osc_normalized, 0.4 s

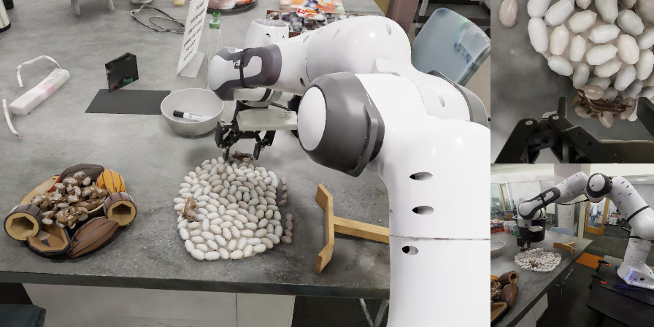R 708 201 27, -6 17 -98, -28 94 18, 76. Camera -124 199 717, 76 -1 -65, 0 -100 1

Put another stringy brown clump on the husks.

[0.003, -0.001, 0.000, -0.002, 0.000, 0.006, -0.49]
